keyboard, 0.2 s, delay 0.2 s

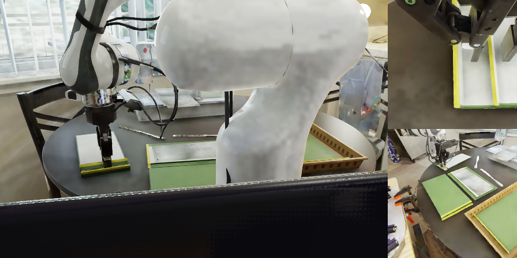R -234 410 872, 2 100 -1, -33 2 94, 27. Camera 433, 0 34 94, 100 0 0

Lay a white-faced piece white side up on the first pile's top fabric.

> f1 x27
